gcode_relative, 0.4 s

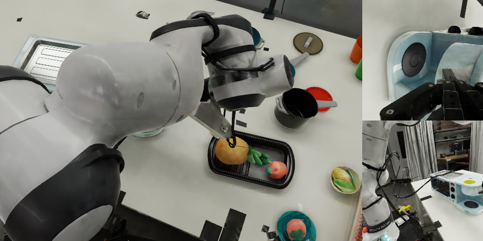R 512 -196 169, 1 76 -65, -3 65 76, 0. Camera 96 -322 874, 47 10 -88, 20 -98 0

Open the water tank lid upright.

G91 G1 X57.2 Y-9.2 Z8.4 A0.3 B0.2 C-0.2 S0.3
